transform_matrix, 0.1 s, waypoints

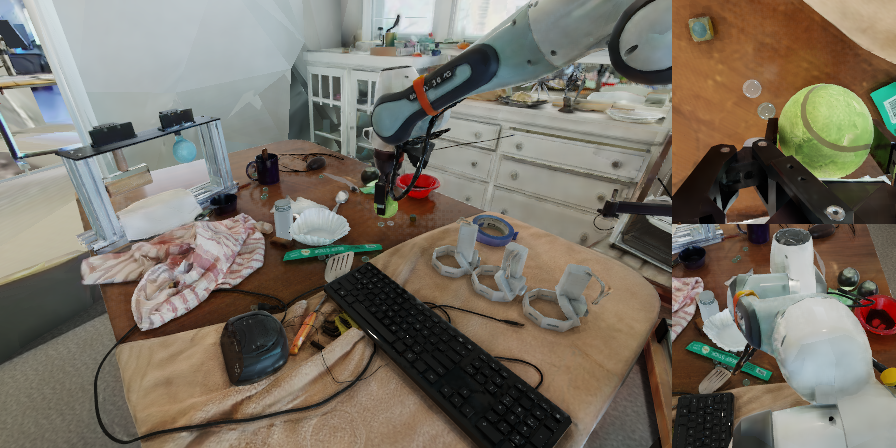R 707 -241 88, 2 -1 -100, -19 98 -2, 62. Camera 372 515 522, 47 -72 -51, -84 -54 -2
matrix: -0.981 -0.191 0.025 0.707 -0.191 0.981 -0.013 -0.241 -0.022 -0.018 -1.000 0.088; gripper: 0.062

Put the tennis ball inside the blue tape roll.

matrix: -0.978 -0.209 -0.003 0.649 -0.209 0.978 -0.001 -0.272 0.003 -0.001 -1.000 0.105; gripper: 0.022
